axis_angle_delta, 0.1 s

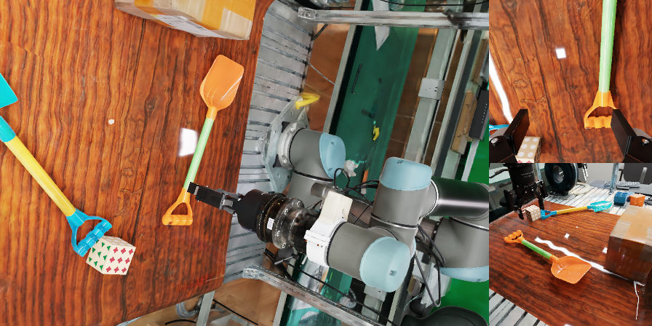R 462 92 119, 0 -1 -100, -98 18 0, 88. Camera 1072 -87 652, -80 13 -59, -60 -19 77

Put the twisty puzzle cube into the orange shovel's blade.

position: 5.0 5.7 0.0; rotation: 0.18 -0.04 -0.98 1.9
